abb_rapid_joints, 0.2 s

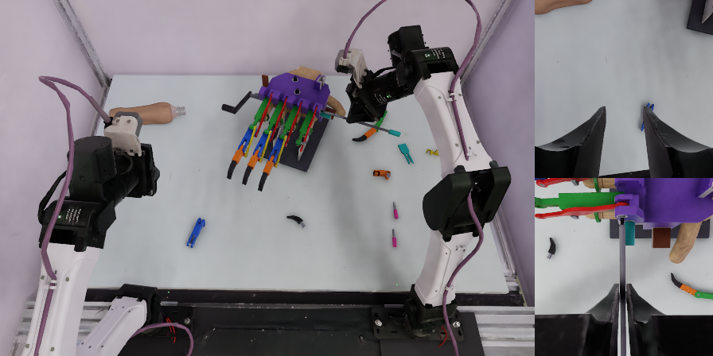R joints 9 114 122 -74 -38 -50, 414 -155 246, 24 66 -72, 93 -36 -2, 6. L joints -4 47 63 -49 2 0, 244 283 276, 84 -11 -54, -11 -99 2, 36. Camera -174 18 958, 51 2 -86, 2 -100 -1
T_ROB_R: MoveAbsJ [9.2,113.7,122.3,-73.6,-37.7,-50.3], vmax, fine, tool0;
T_ROB_R: g_MoveTo 5.6;
T_ROB_L: MoveAbsJ [-4.3,47.3,63.3,-48.8,1.6,0.2], vmax, fine, tool0;
T_ROB_L: g_MoveTo 36.2;

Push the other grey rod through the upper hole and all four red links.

T_ROB_R: MoveAbsJ [10.1,114.6,124.0,-73.4,-37.2,-49.3], vmax, fine, tool0;
T_ROB_R: g_MoveTo 0.0;
T_ROB_L: g_MoveTo 36.0;
